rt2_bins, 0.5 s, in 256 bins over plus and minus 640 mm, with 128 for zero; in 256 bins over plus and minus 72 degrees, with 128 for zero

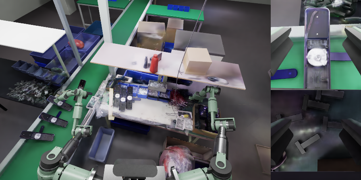R 750 -605 50, 31 -7 -95, -27 -96 -2, 57. L 661 736 167, 24 79 -57, 96 -29 0, 58. Camera -108 5 1244, 63 0 -77, 2 -100 2

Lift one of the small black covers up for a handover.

0 128 123 127 127 129 123 53 128 128 128 128 128 128 50
